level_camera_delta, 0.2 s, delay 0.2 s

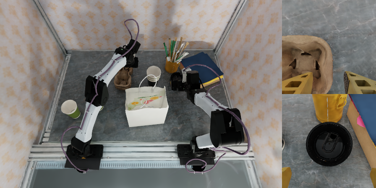R 238 857 563, -9 66 74, 99 -1 13, 93. L -71 857 703, 3 87 49, 100 1 -7, 33. Camera 970, -1 87 49, 100 1 0

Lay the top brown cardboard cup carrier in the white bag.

R500500500500500500501 L499520506499500500501
